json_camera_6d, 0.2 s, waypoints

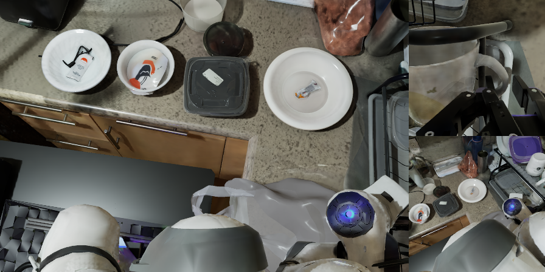R 380 194 928, 47 22 86, -88 5 47, 30. Camera 1036, 0 -28 -96
{"arm": {"position": [0.380, 0.194, 0.928], "rotation": [-0.059, 0.974, -0.219, -0.882, 0.051, 0.468], "gripper": 0.030}}

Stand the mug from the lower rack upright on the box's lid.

{"arm": {"position": [0.380, 0.195, 0.927], "rotation": [-0.063, 0.972, -0.226, -0.882, 0.051, 0.468], "gripper": 0.030}}
